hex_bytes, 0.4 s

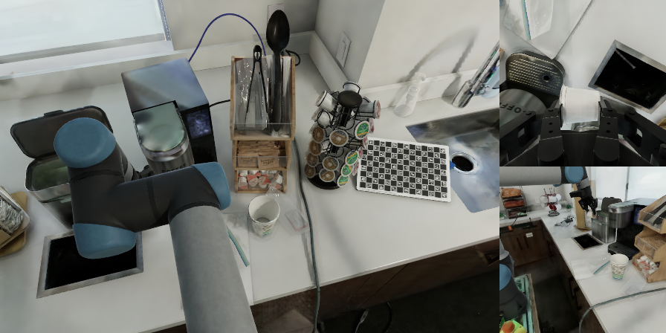R -267 621 370, -10 96 25, -77 8 -63, 36. Camera 912, 0 80 59, 100 1 0

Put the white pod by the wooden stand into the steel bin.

399B6380D82C82D9E0FFD
